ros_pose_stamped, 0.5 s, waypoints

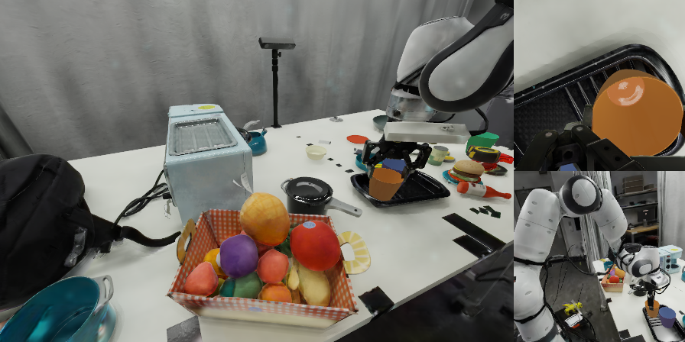R 549 -35 80, -1 -1 -100, 81 59 -1, 76. Camera 398 525 403, 67 -52 -53, -63 -78 -3
pose: {position: {x: 0.5488, y: -0.0354, z: 0.0798}, orientation: {x: 0.452, y: 0.892, z: -0.007, w: 0.001}}
gripper: {position: 0.0761}

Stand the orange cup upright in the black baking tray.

pose: {position: {x: 0.5492, y: -0.0337, z: 0.0796}, orientation: {x: 0.449, y: 0.893, z: -0.001, w: -0.004}}
gripper: {position: 0.0361}
